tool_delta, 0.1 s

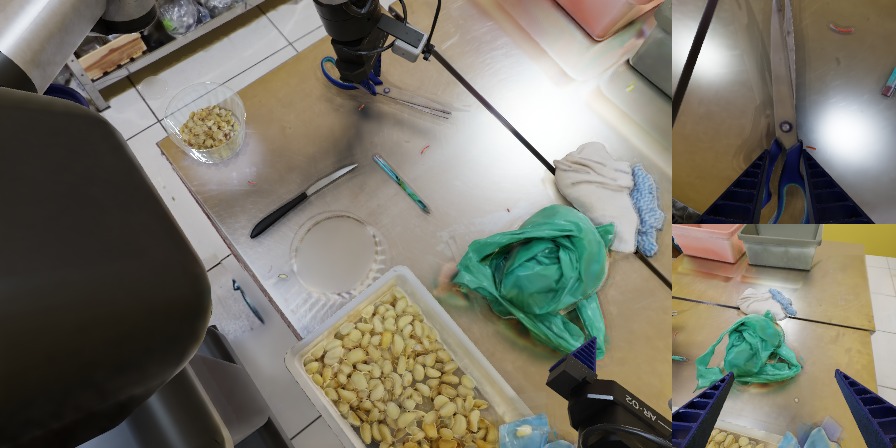R 322 529 18, 51 57 64, 79 -1 -62, 103. L 76 734 523, 33 94 -5, -42 10 -90, 35. Camera 785, 1 94 33, 100 -1 0

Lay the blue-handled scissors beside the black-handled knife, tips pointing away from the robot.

L515532481504499489465
